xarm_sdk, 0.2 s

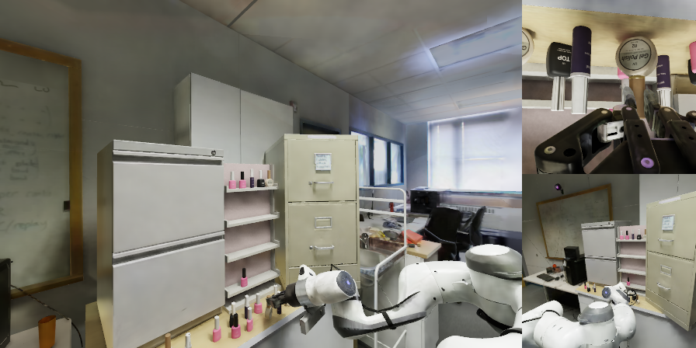R 665 -99 74, 86 13 -49, -14 99 2, 16. Camera 35 452 573, 77 -63 1, -63 -77 -1
arm.set_servo_cartesian([664.8, -99.5, 74.3, 177.8, 60.6, -174.1])
arm.set_gripper_position(156)

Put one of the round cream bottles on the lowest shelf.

arm.set_servo_cartesian([664.3, -93.2, 144.1, 179.6, 59.9, -172.6])
arm.set_gripper_position(0)
